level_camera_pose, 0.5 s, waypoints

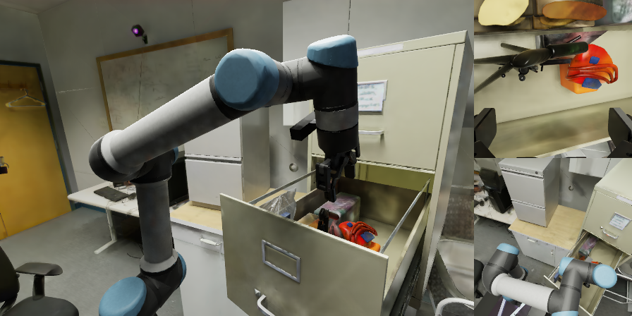R 223 196 485, 21 94 25, 72 -33 61, 85. Camera 645, -1 24 97, 100 5 0
R556549371521594525572467561085

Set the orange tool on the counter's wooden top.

R585582391500600500571500570085
